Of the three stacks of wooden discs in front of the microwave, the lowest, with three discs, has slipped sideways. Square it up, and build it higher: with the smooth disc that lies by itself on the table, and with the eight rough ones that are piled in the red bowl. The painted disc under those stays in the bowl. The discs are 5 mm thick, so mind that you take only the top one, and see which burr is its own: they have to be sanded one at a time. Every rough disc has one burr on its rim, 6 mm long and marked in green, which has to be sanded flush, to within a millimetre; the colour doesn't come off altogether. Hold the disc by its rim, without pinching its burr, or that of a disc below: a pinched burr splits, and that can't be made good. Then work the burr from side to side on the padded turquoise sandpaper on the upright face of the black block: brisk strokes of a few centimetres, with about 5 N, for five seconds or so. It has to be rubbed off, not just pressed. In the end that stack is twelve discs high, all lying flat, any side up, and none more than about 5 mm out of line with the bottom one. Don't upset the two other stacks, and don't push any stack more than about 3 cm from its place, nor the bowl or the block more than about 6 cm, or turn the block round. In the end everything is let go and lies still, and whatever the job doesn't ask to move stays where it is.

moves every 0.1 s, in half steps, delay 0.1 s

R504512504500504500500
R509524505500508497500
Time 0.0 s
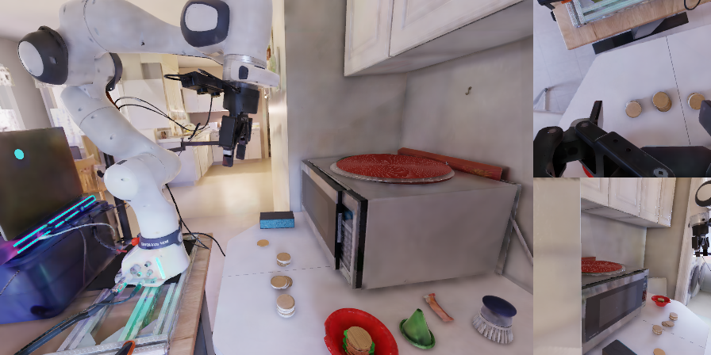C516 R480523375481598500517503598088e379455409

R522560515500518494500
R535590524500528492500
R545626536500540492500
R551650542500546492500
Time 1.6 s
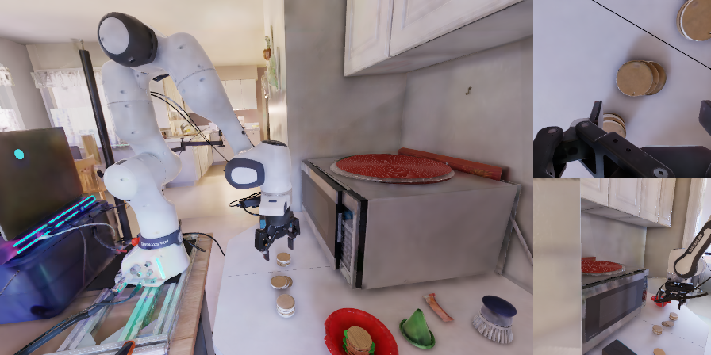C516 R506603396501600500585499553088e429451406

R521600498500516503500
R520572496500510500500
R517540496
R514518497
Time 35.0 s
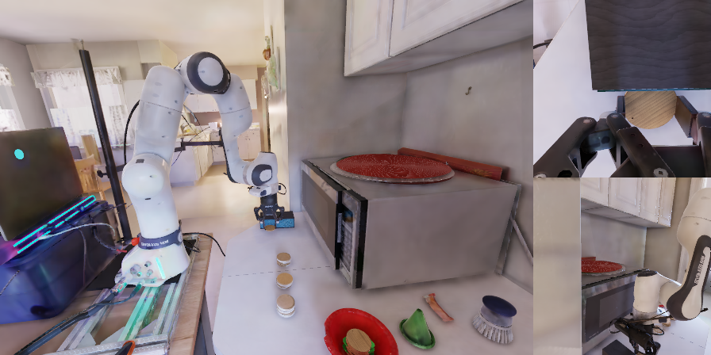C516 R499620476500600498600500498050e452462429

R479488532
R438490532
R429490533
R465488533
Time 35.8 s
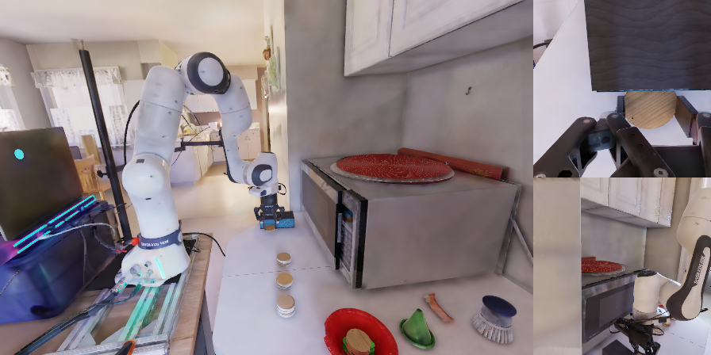C516 R499620476500600497600500498050e452462430

R489486533
R458488534
R443488535
R434488534
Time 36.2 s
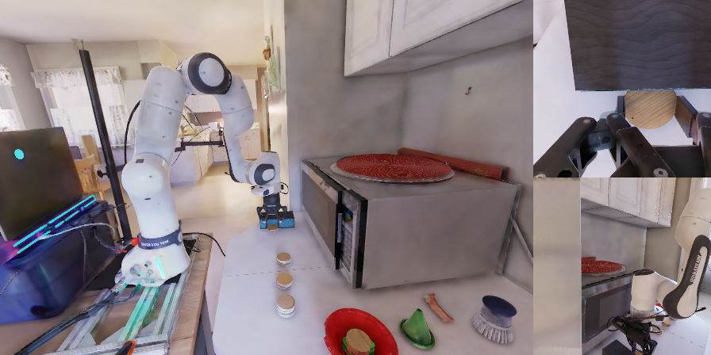C516 R501620476500600498600500497050e452463429

R449486535
R469484534
R486482533
R493482531e483492509
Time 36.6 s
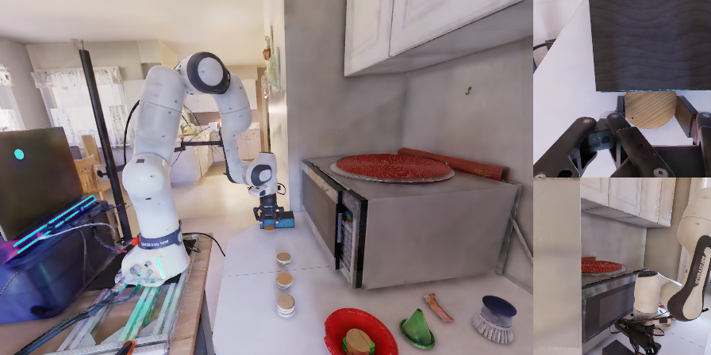C516 R498620476500600498600500497050e451462430

R500482533
R506482532
R511482532504496498490
R514482532504496498490
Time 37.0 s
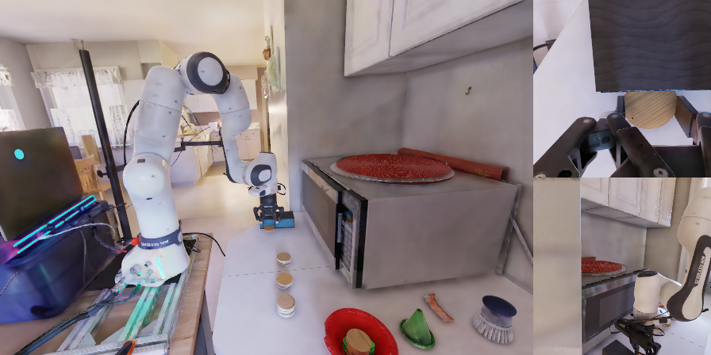C516 R498620476499600497600500497050e451462430

R511482532504498498490
R511482532
R513482533
R513482533
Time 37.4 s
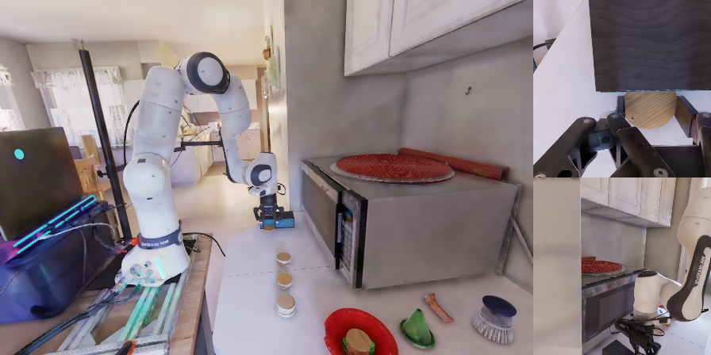C516 R498620476500600497600500498050e451462430

R500500500500500500490
hold
hold
R499498507
R498498509
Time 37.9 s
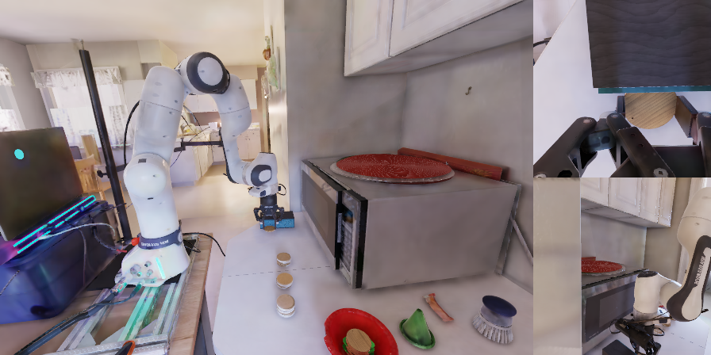C516 R498621475500600497600500497050e451462431

R497498506
R497498506
R497498506
R497498506
R497498506
